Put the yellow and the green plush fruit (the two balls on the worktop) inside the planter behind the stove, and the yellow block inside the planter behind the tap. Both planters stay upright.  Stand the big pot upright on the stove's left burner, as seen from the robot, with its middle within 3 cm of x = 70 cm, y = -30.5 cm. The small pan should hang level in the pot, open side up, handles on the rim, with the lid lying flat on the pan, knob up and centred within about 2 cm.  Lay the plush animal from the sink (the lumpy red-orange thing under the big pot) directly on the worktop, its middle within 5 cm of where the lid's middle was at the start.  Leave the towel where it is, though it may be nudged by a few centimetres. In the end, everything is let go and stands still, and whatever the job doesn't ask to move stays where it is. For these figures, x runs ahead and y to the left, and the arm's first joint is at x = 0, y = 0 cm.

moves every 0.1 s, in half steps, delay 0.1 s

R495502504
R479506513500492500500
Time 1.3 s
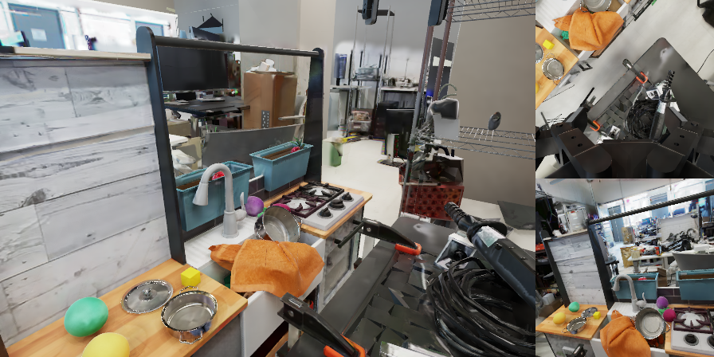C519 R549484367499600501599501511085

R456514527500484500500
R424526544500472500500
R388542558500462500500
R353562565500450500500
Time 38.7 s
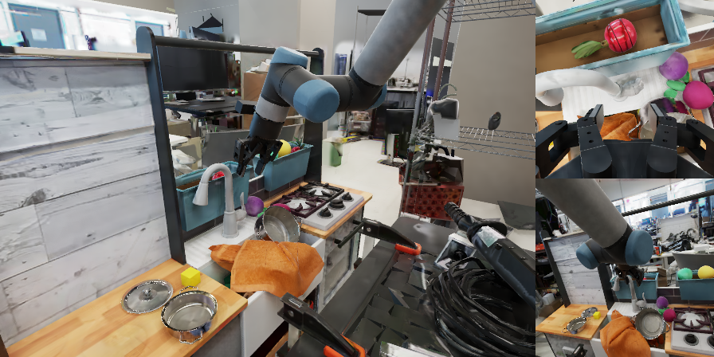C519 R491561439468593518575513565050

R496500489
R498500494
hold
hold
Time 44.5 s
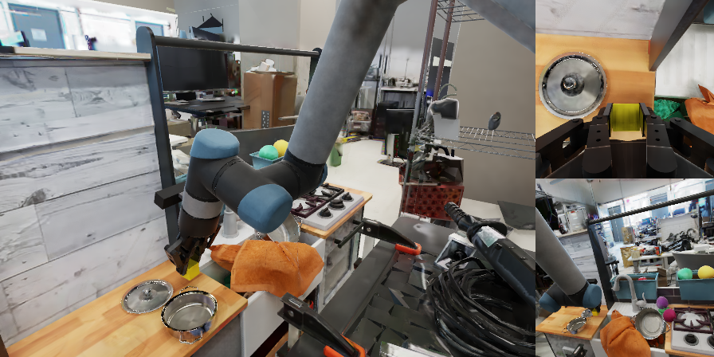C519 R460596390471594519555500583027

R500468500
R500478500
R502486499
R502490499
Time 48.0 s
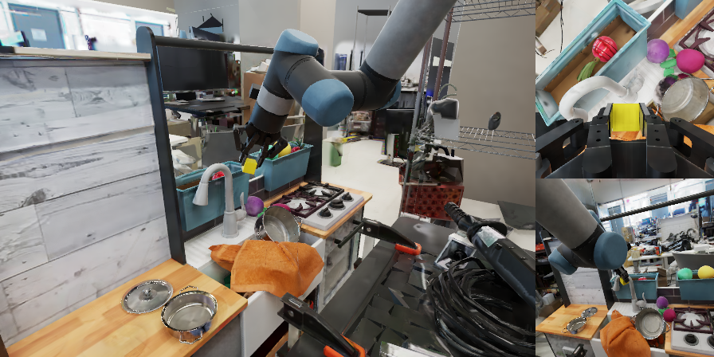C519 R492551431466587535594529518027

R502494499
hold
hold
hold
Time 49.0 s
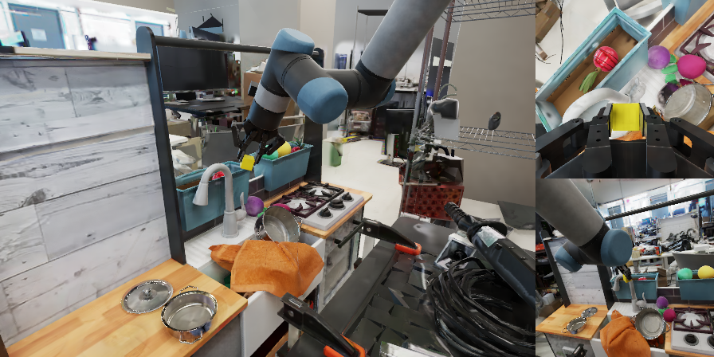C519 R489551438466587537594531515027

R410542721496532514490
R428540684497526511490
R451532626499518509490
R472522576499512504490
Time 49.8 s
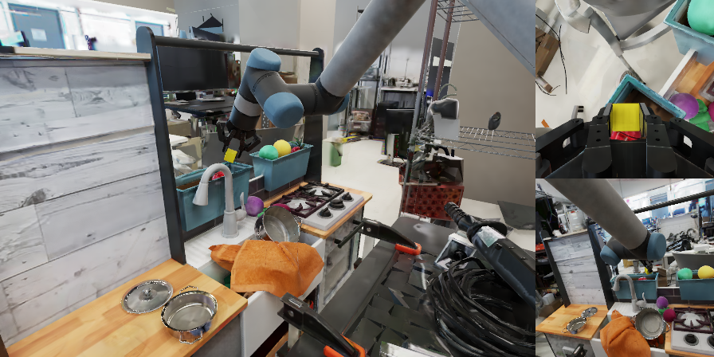C519 R476556470466585541593537500027

R501508502
R500506500
hold
hold
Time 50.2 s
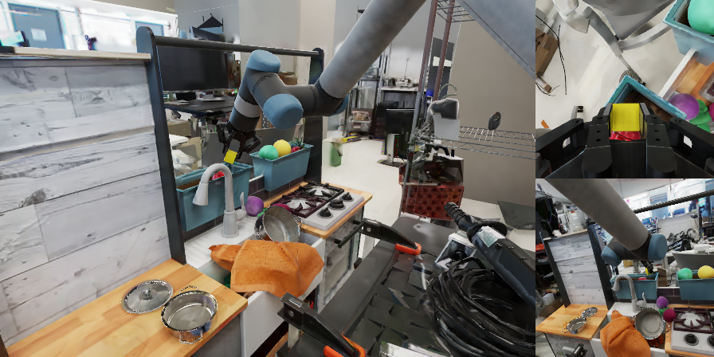C519 R476557470466585541593537499027

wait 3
R500506500497500497490
R498516501494500496490
R496524501491500492490
R494532502488500489490
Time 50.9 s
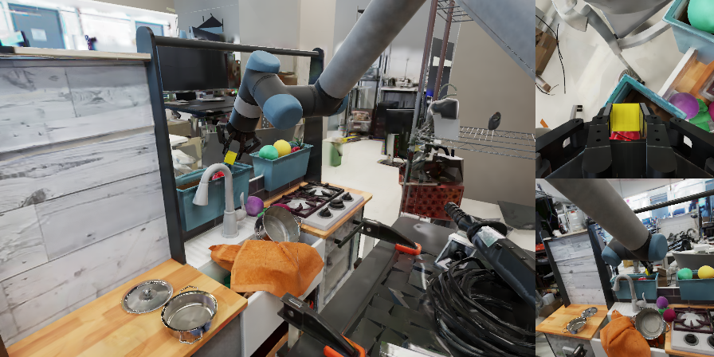C519 R476558470467586540593537499027

R494536502486500488490
R492538501486500488490
R492538501486500488490
R492538501486500488490
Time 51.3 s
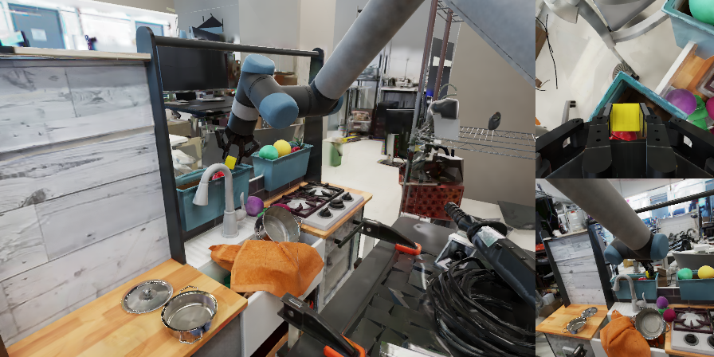C519 R476562471471589535595532497027

R494530500491500490490
R494522500494500494490
R496514499497500497514
R496510499499500498509
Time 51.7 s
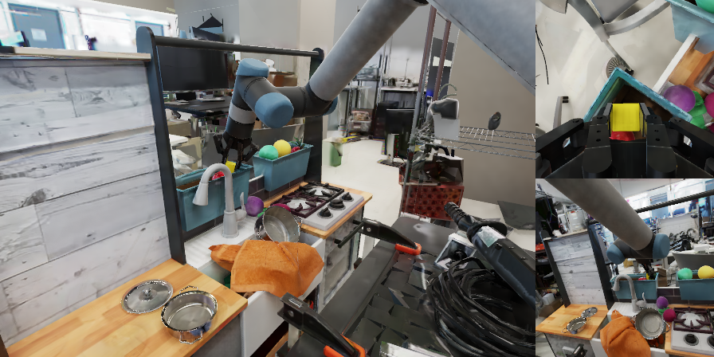C519 R475565471474592531596529495027

R497506499499500498509
R497504499499500498509
R499492498503500503509
R503482495509500508500
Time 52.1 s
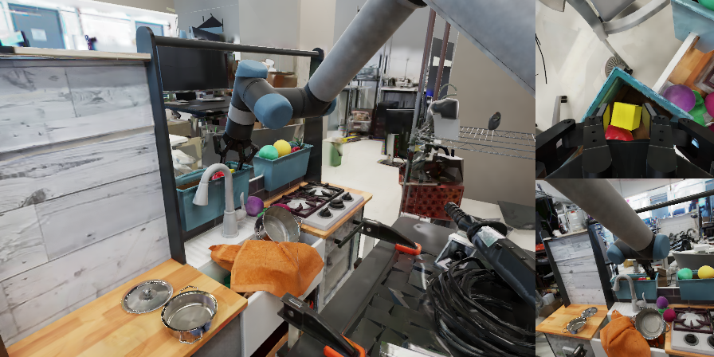C519 R475566471475592530596528495037

R504472494514500512500
R508460493518500515500
R512454492518500515500
R516450491517500513500
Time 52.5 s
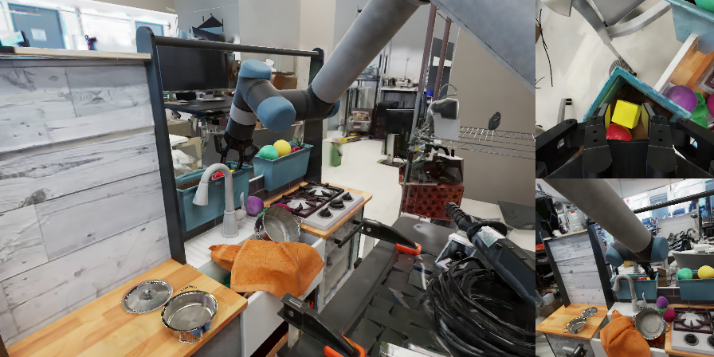C519 R475564470471589534595532496036

R520450489514500510500
R523450486511500509500
R527452485508500506500
R528454482506500504500
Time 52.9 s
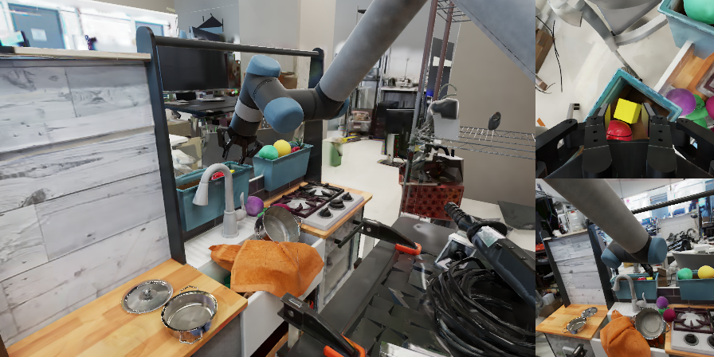C519 R477560469467586539593536498036

R523464488
R516472492
R510480497
R506486498
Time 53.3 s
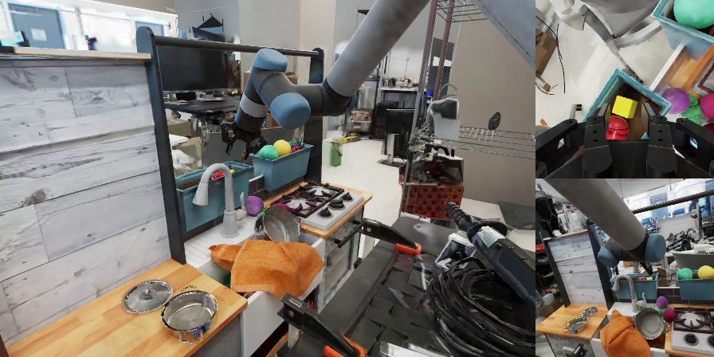C519 R480556467466585540593537499036

R502488499
R503492501
R501494502
hold
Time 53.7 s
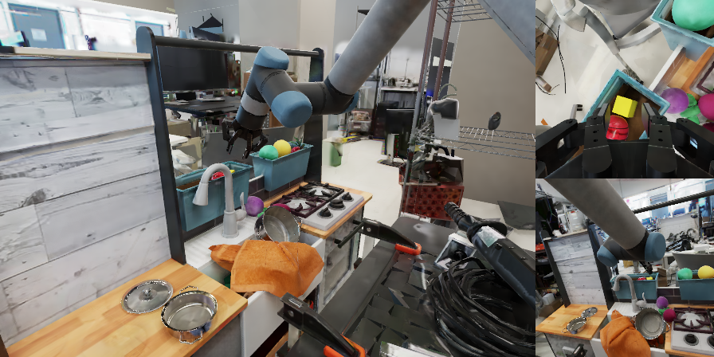C519 R481555467466585541593538499036

hold
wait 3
R516510491492496502500
R551522464475490508500
R585530438459486518500
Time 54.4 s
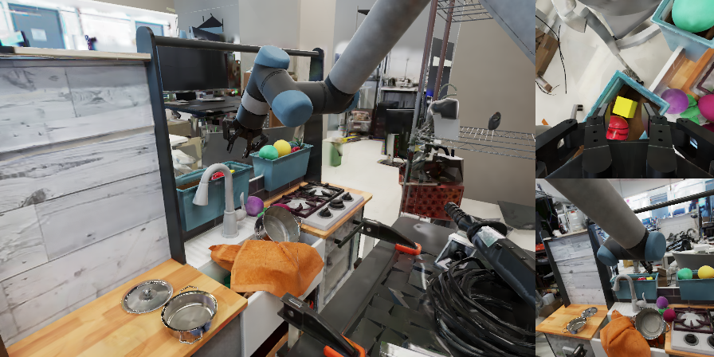C519 R481555467465585540592538499036

R592528428456486521500
R575520440466490518500
R550512458477494512500
R527506474487496506500
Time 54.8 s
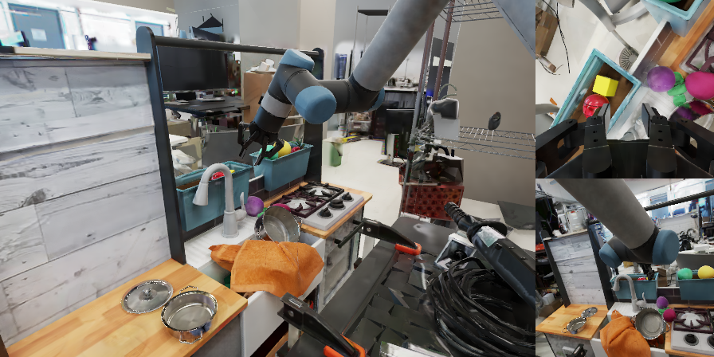C519 R491558460458587525590544498036

R515504487493498504500
R506502492
R503502495
hold
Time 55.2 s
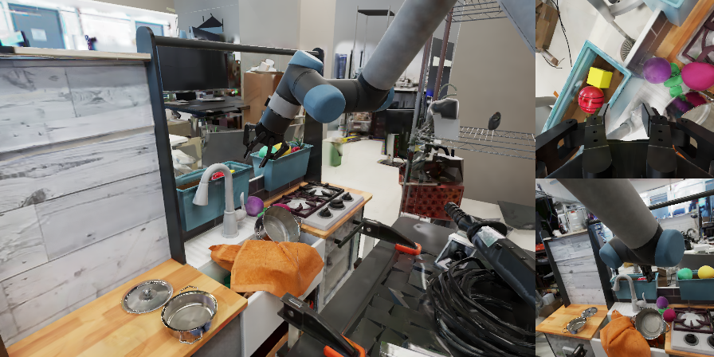C519 R493558458455587521589546497036

hold
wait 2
R507520496494500502500
R527570481483496512500
R551628458467494528500
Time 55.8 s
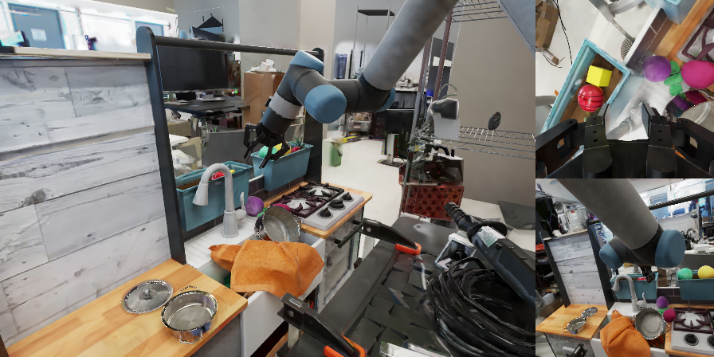C519 R493559457455587520588547497036

R571670435453494543500
R579678421449496550500
R569648427455498549500
R550602446468500536500
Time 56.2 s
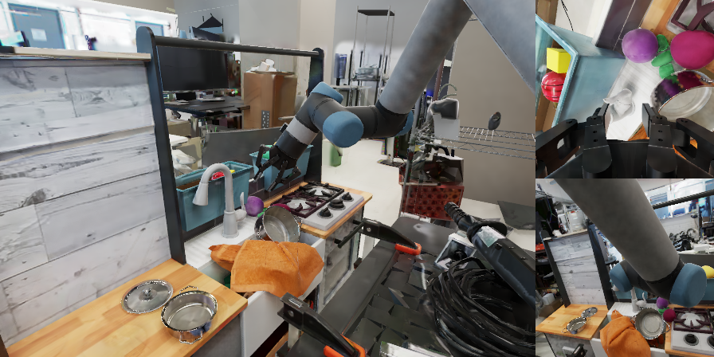C519 R500576451442581504581558490036

R531562465480500523500
R517534480489500512500
R509520489496500506500
R504512494
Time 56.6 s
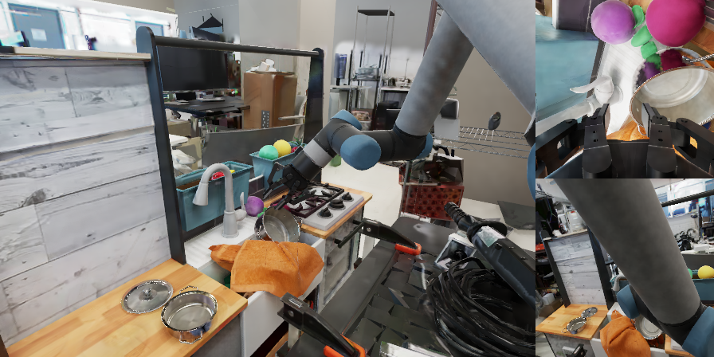C519 R505584446433574496573566484036

R503510497
R501508497
R499506498
hold
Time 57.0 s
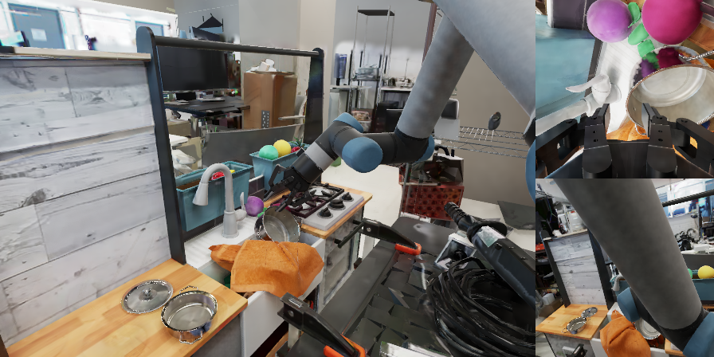C519 R506586445432573496573567483036

hold
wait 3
R492504501497502499500
R485512501
R481518500497502497500
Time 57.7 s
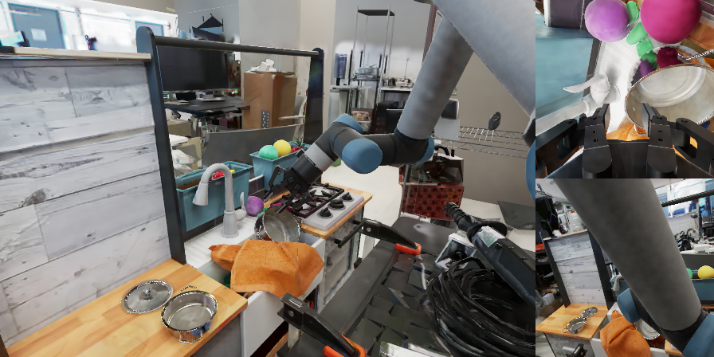C519 R505586445432573496573566483036

R477524499496502495500
R474526498
R474528498
R472528499
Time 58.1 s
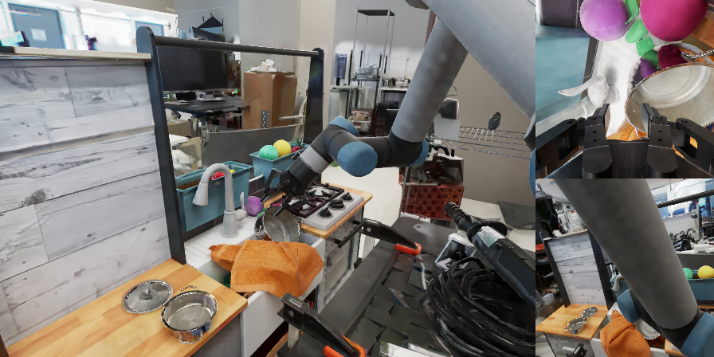C519 R503589445433574495574565481036

R472530499
R472530499
R472530499
R479524501
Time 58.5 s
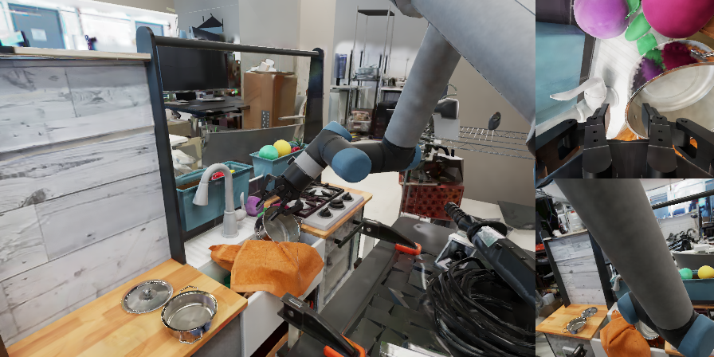C519 R500592444434575495574564481036

R485516501
R490510501
R494506502
R496504501500502500464
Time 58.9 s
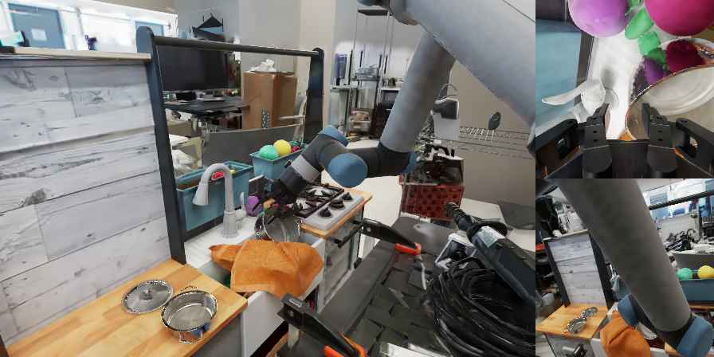C519 R498595444434575495574564481036

R496502501500502500464
R498502501500502500464
hold
R500500500500500500474
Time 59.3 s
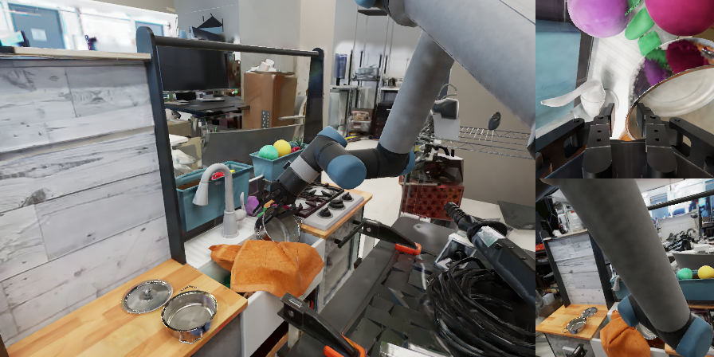C519 R497595444434575496574564480018

R500500500500500500489
R501488497500500500493
R501478497500500500493
R503468495500500500493
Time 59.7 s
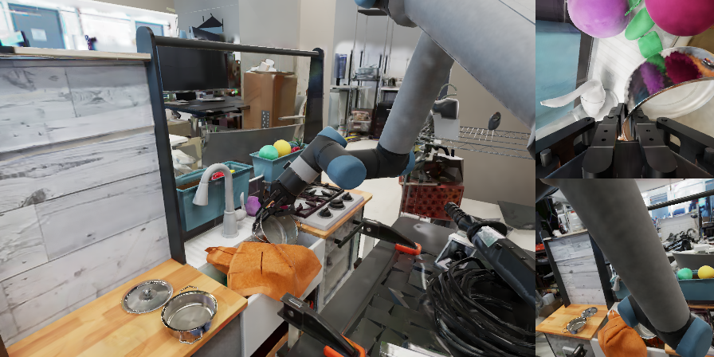C519 R497595444434575496574564480007

R503458495
R503454495497500499493
R503452497497500497493
R503450497492502494493
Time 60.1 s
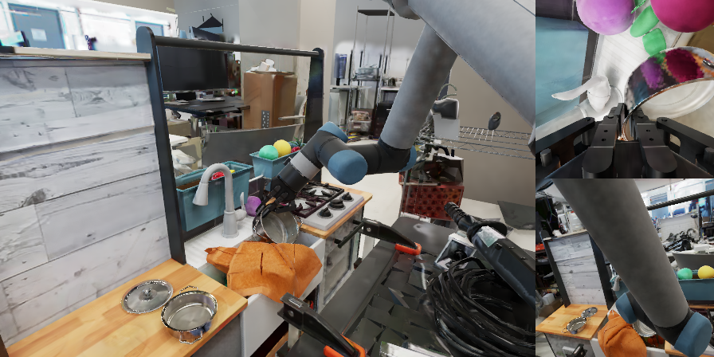C519 R497592444434575495574564480007

R503450497488504489493
R503448497482508485493
R503448497479510482493
R504448499475512476493
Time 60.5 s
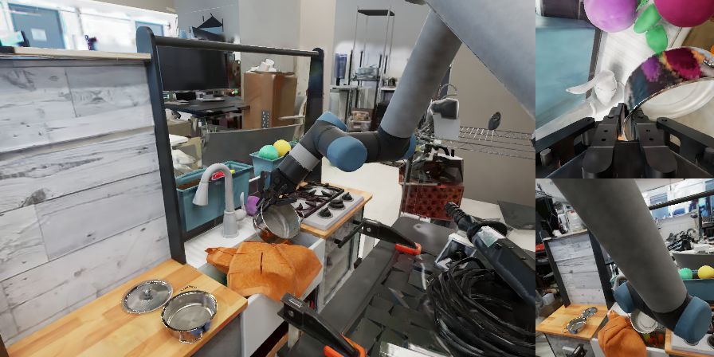C519 R498587443437577493576560475007

R504448501473512475493
R504448501472512473493
R504446501470512474493
R504446501470514472493
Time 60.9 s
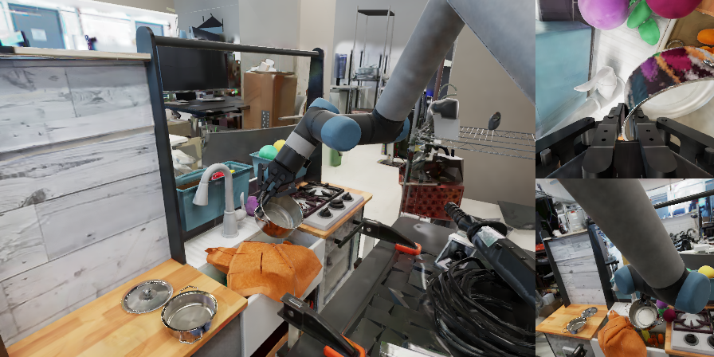C519 R498582443445582486580548465007

R504446499470514472493
R504446499470514472493
R504446499470514472493
R503450501473512475493
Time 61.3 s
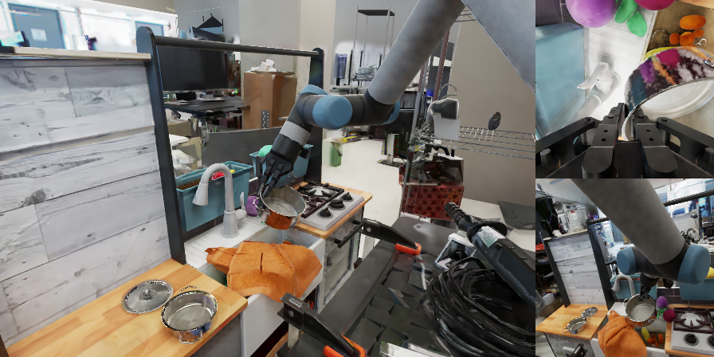C519 R499577442454586478583533455007

R503454501476510478493
R501464502482506485493
R501472502491504490493
R501480502494502496493
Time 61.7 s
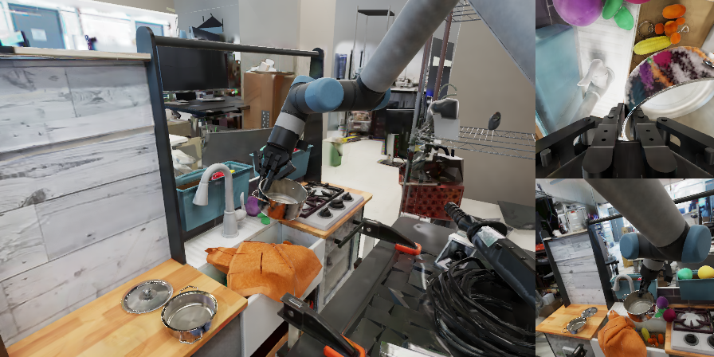C519 R499572442461587471583520449007

R501486502
R501488502
R499490503
R499490503
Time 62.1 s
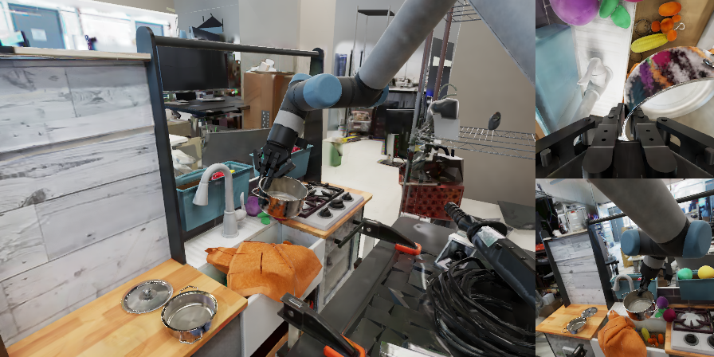C519 R499571442462587469583518448007

R499492503
R500496500
R500498500
hold
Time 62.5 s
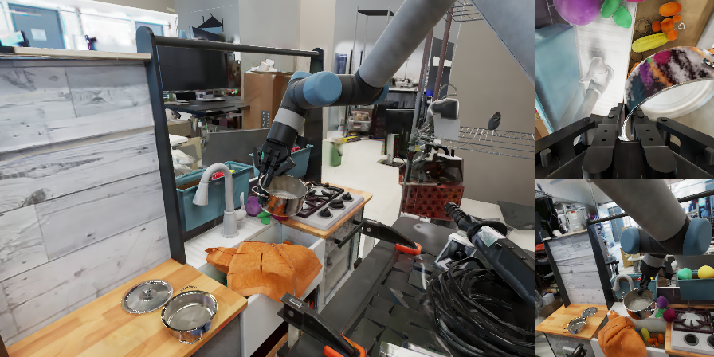C519 R499570442462587470583518448007

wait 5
R503504510499504498493
R511506534497516497493
R526510573492534496493
R545516618488556496493
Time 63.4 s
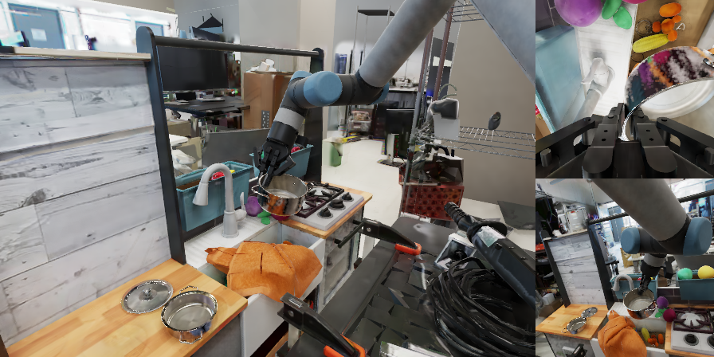C519 R500570444461587470582518446007

R566522657484576495493
R587528688479592494493
R606532707475602495493
R620534713473606496493
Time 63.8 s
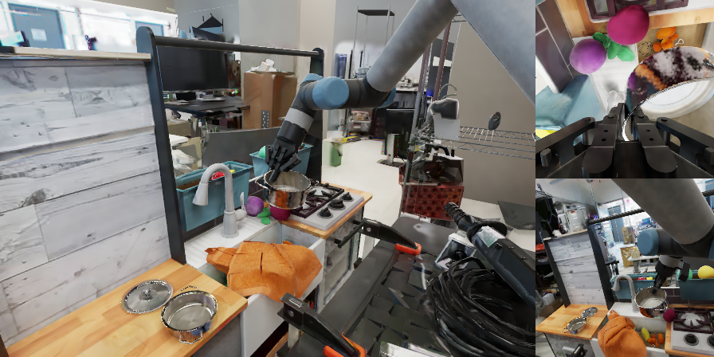C519 R506572461456587477564513424007

R628534704472602499493
R628532685473594501493
R616528655475582502493
R591522616482562502493
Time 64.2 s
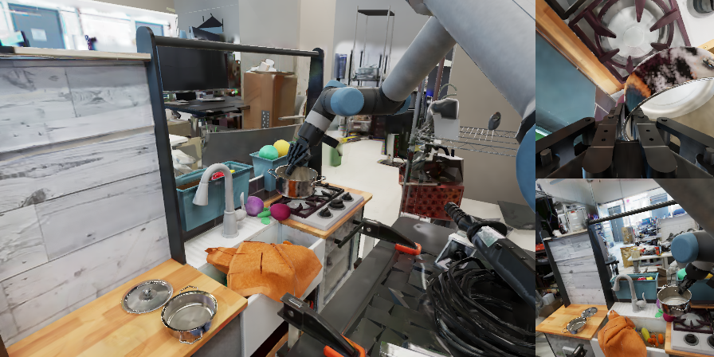C519 R521575485449585488527502404007

R562516574488540502493
R538512544492524501493
R520508523496512499493
R510508511498506501493
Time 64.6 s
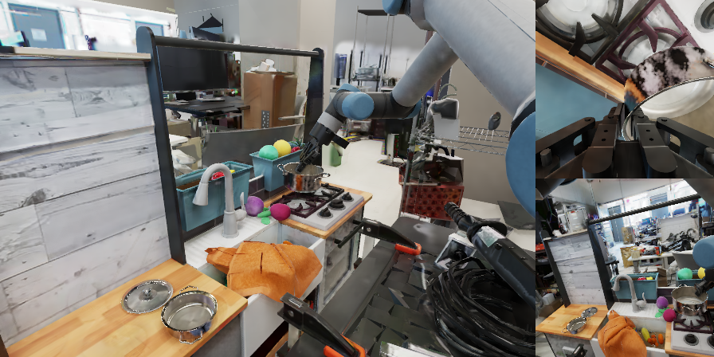C519 R529577496446584494507497400007

R506506506
R503506503
R503506501
R501504502
